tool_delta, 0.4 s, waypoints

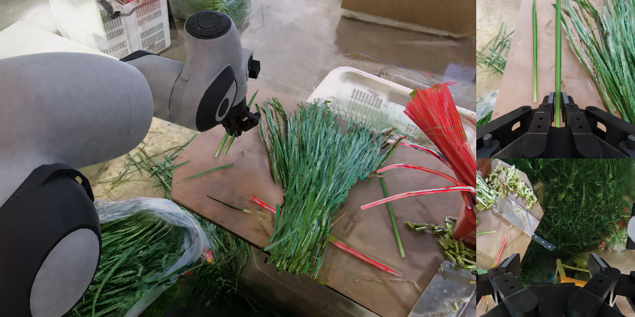R 321 454 139, 1 100 1, -11 2 -99, 85. L -11 658 626, 11 96 26, 94 -1 -34, 9. Camera 764, 0 77 64, 100 0 0

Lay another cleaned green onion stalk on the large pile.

L449651476503494493500
